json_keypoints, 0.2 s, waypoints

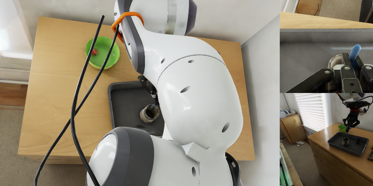R 519 -210 128, -71 -14 -69, -20 98 0, 7. Camera 287 4 850, 32 -20 -93, 4 -97 23
{"arm": {"points": [603.3, -193.1, 211.6, 521.2, -223.4, 128.4, 515.8, -196.9, 128.5]}}

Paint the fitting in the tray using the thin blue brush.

{"arm": {"points": [598.2, -184.2, 211.2, 515.1, -210.7, 128.2, 511.1, -191.1, 128.3]}}
